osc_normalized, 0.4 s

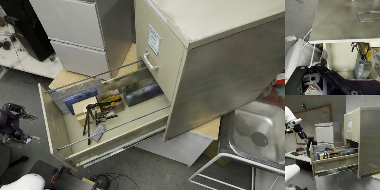R 251 1 475, 34 -33 -88, 71 70 1, 82. Camera 156 -453 1107, 51 22 -83, 39 -92 -1

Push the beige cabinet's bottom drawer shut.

[-0.037, 0.104, -0.202, 0.046, 0.037, 0.044, -0.79]
